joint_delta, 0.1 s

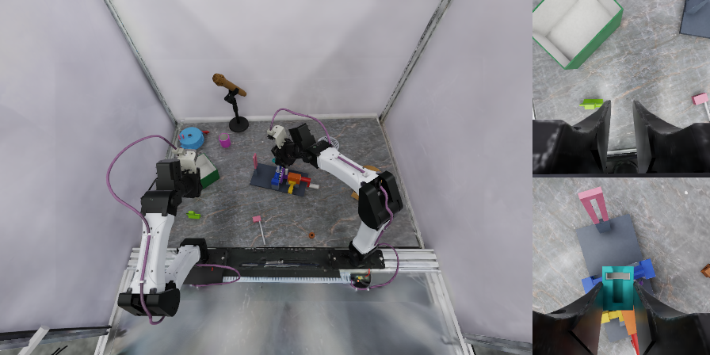R joints 33 100 80 -22 -18 -16, 369 -6 177, 41 65 -64, 85 -53 0, 32. L joints 0 46 58 -56 4 4, 216 294 235, 71 -7 -71, -10 -99 -1, 22. Camera -173 0 971, 50 5 -87, 1 -100 -5

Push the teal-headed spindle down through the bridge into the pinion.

R500503494515501501468
